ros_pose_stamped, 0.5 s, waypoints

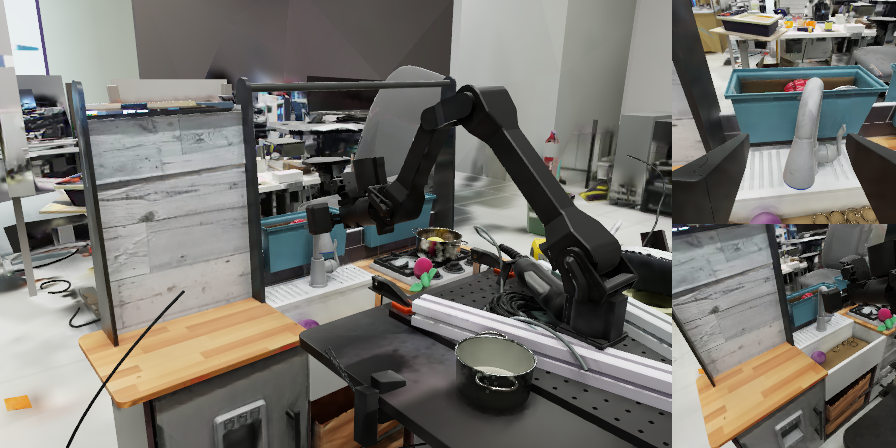R 602 6 222, 96 -7 -28, -7 -100 1, 62. Camera -325 640 530, 79 -55 -28, -57 -82 0
pose: {position: {x: 0.6023, y: 0.0058, z: 0.2224}, orientation: {x: 0.801, y: -0.027, z: 0.598, w: 0.025}}
gripper: {position: 0.0622}

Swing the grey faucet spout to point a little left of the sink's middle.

pose: {position: {x: 0.5914, y: 0.0061, z: 0.2339}, orientation: {x: 0.800, y: -0.028, z: 0.598, w: 0.025}}
gripper: {position: 0.0625}
